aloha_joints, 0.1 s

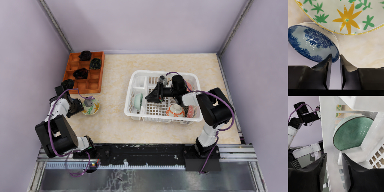R joints 22 101 42 34 -58 63, 284 -18 134, 14 97 -22, 4 -23 -97, 34. L joints 26 76 42 -39 -1 86, 222 451 63, 24 14 -96, -84 -47 -28, 17. Camera -154 -17 947, 48 3 -87, 0 -100 -3
[0.453, 1.327, 0.739, -0.689, -0.012, 1.507, 0.20, 0.385, 1.766, 0.732, 0.599, -1.004, 1.099, 0.39]

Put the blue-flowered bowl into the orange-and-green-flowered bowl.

[0.445, 1.340, 0.711, -0.654, -0.025, 1.494, 0.19, 0.385, 1.766, 0.732, 0.599, -1.004, 1.099, 0.39]
